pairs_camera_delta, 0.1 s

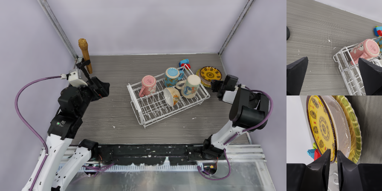R 463 -91 953, 28 -39 88, -4 91 42, 13. L -210 -45 685, 14 -71 69, 91 -18 -37, 89. Camera 856, -2 -49 -87

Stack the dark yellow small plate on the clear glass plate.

R: position x=-2 y=+5 z=+2 rotation rx=-9.1 ry=-0.8 rz=+0.7 grip=+1 | L: position x=+0 y=+0 z=+0
